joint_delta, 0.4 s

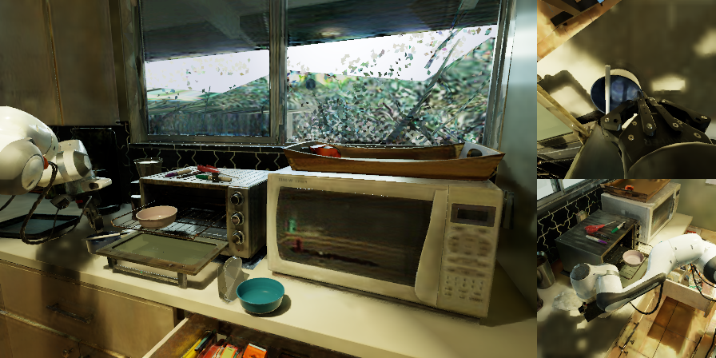R joints 26 50 19 -62 -29 110 67, 641 430 41, 12 -14 -98, 33 94 -10, 4. Camera 32 -610 437, 86 48 -18, 49 -87 -1

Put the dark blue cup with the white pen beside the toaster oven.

R514496484486481518522496
